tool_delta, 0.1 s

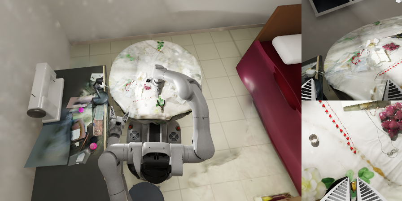R 58 1249 687, 1 100 0, 30 0 95, 9. L -226 1178 535, 2 35 94, 94 31 -14, 119. Camera 1300, 0 89 46, 100 0 0

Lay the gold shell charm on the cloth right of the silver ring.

R518476499500501480496
